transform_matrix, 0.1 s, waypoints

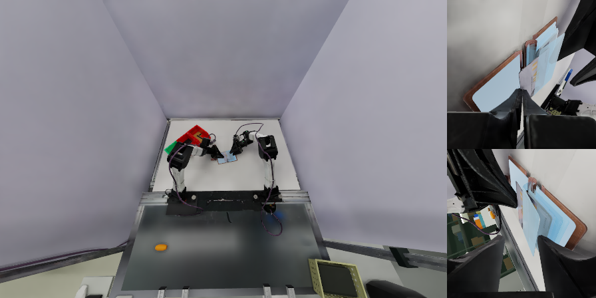R 345 -65 44, -22 88 -43, 8 -42 -90, 44. L 326 14 20, 16 -81 -57, 13 -55 82, 2. Camera -162 13 954, 51 -1 -86, -1 -100 0
right matrix: 0.971 0.077 -0.225 0.345 0.236 -0.421 0.876 -0.065 -0.027 -0.904 -0.427 0.044; gripper: 0.044
left matrix: 0.978 0.133 0.158 0.326 0.206 -0.552 -0.808 0.014 -0.021 0.823 -0.567 0.020; gripper: 0.002

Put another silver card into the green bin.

right matrix: 0.966 0.122 -0.227 0.346 0.257 -0.485 0.836 -0.069 -0.008 -0.866 -0.500 0.015; gripper: 0.045
left matrix: 0.977 0.136 0.162 0.325 0.211 -0.556 -0.804 0.016 -0.020 0.820 -0.572 0.020; gripper: 0.001
